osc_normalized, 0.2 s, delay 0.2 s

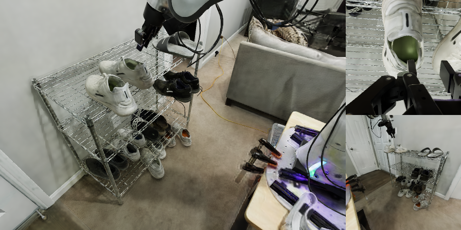R 727 187 348, 43 7 -90, -15 99 1, 32. Camera 220 673 661, 42 -58 -70, -79 -61 4

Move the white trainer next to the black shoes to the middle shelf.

[0.012, 0.020, 0.007, 0.004, -0.004, 0.003, 0.27]
